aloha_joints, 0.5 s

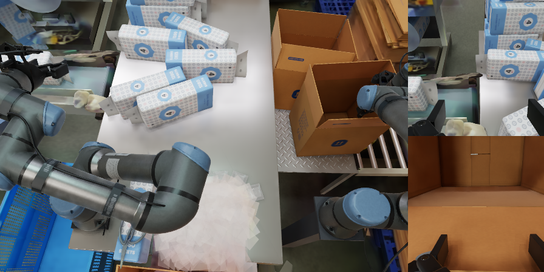R joints -92 -85 -127 -58 90 -7, 385 -625 440, 0 0 -100, 6 -100 0, 88. L joints -14 -30 -128 -90 34 65, 375 527 748, 85 -1 -52, -2 -100 -1, 88. Camera -201 27 1415, 44 2 -90, 3 -100 -1
[-0.252, -0.529, -2.235, -1.578, 0.599, 1.130, 1.00, -1.611, -1.481, -2.223, -1.011, 1.571, -0.117, 1.00]

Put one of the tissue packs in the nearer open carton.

[-0.252, -0.529, -2.235, -1.578, 0.599, 1.130, 1.00, -1.615, -1.466, -2.254, -1.064, 1.565, -0.121, 1.00]
